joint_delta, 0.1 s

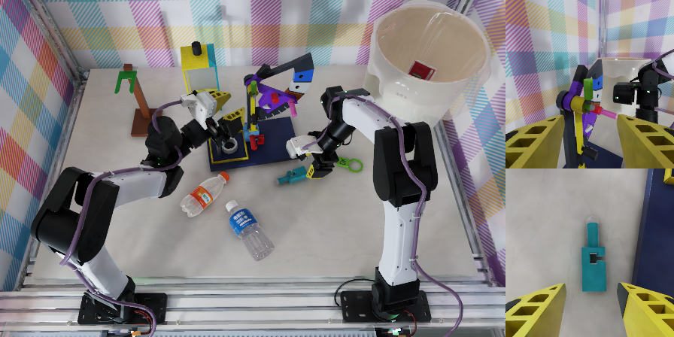R joints 12 122 91 -64 -29 -98, 358 -145 53, -17 47 -87, 94 33 -1, 50. L joints -25 97 45 61 27 -4, 400 40 265, 62 -77 15, -78 -62 1, 50. Camera -166 -6 948, 50 1 -87, -1 -100 -1

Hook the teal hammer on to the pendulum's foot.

R508506467558502528499 L500500500500500500501
